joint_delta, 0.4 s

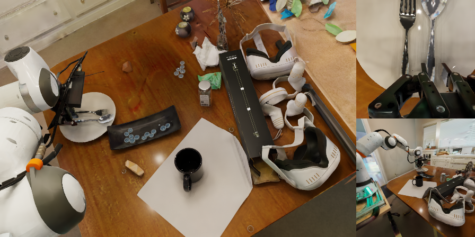R joints 7 58 -5 -61 6 120 -74, 774 63 46, -1 0 -100, -97 25 1, 28. Camera 128 -244 866, 52 -5 -85, -32 -94 -13

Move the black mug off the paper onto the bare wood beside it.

R472320484256502563465500
